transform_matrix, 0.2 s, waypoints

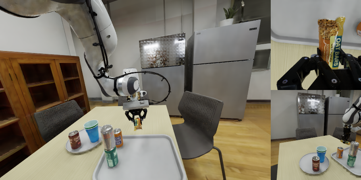R 625 -118 126, 4 -2 -100, -31 95 -3, 38. Camera 87 -302 482, 92 30 -24, 29 -95 -10
matrix: -0.952 -0.305 0.035 0.625 -0.306 0.952 -0.025 -0.118 -0.026 -0.034 -0.999 0.126; gripper: 0.038

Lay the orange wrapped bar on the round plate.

matrix: -0.973 -0.232 0.006 0.604 -0.232 0.972 -0.028 -0.083 0.001 -0.028 -1.000 0.142; gripper: 0.000
